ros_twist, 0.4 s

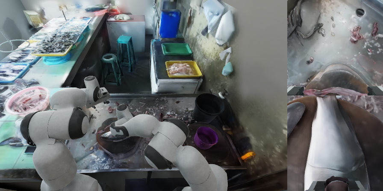R 433 149 148, -5 0 -100, -91 -40 4, 23. L 571 370 287, -1 0 -100, 63 -78 -1, 75. Camera -86 -12 1129, 68 2 -73, 4 -100 1

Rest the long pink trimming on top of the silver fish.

right_twist: {linear: {x: 0.000, y: 0.000, z: -0.001}, angular: {x: 0.00, y: -0.01, z: 0.01}}
right_gripper: {position: 0.044}
left_twist: {linear: {x: 0.000, y: 0.000, z: 0.000}, angular: {x: 0.00, y: 0.00, z: 0.00}}
left_gripper: {position: 0.076}
